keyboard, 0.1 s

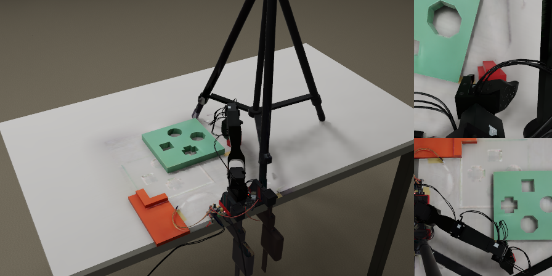R 66 830 1169, -2 99 16, 68 -10 72, 55. Camera 872, 0 59 81, 100 0 0

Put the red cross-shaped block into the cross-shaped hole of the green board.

> d2 f2 x6
